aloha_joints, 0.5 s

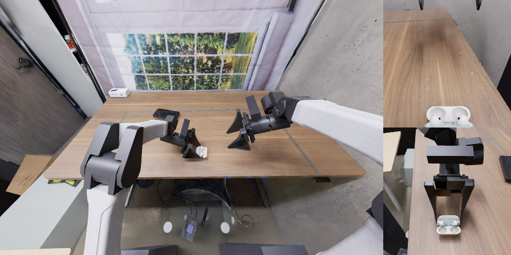R joints 0 107 86 -53 -60 -71, 388 -123 154, 14 86 -49, 99 -16 1, 74. L joints -13 136 97 -41 71 80, 413 2 29, -16 -93 -32, -98 17 -1, 58. Camera 87 37 547, 69 -1 -72, -2 -100 -1
[-0.235, 2.368, 1.690, -0.719, 1.238, 1.394, 0.79, 0.005, 1.861, 1.504, -0.919, -1.040, -1.235, 1.00]

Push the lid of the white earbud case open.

[-0.235, 2.386, 1.680, -0.718, 1.235, 1.399, 0.24, 0.004, 1.882, 1.509, -0.923, -1.038, -1.233, 1.00]
